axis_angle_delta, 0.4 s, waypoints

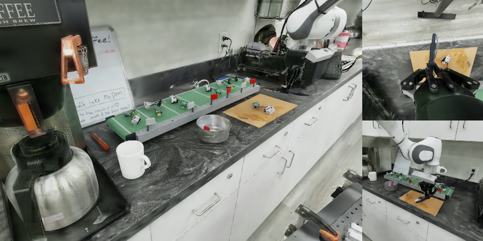R 542 -195 93, 4 1 -100, -8 100 1, 20. Camera 46 625 425, 75 -45 -49, -52 -86 -1

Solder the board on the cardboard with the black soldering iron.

position: 0.7 -1.3 -6.8; rotation: 0.06 -0.80 0.59 8.4; gripper: 0.0
